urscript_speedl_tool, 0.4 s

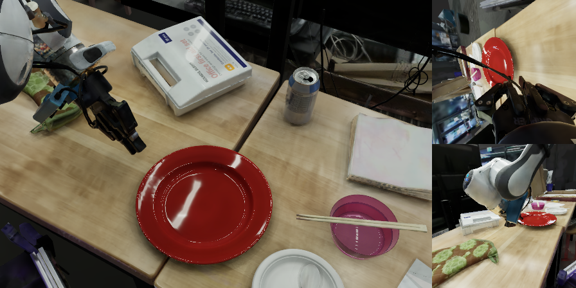R -159 656 516, 58 67 -47, -55 75 38, 27. Camera 719, 0 78 62, 100 0 0

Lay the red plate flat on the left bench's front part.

speedl(in_tool([0.001, 0.007, 0.007, 0.03, 0.00, 0.00]), a=5)
rq_move(179)
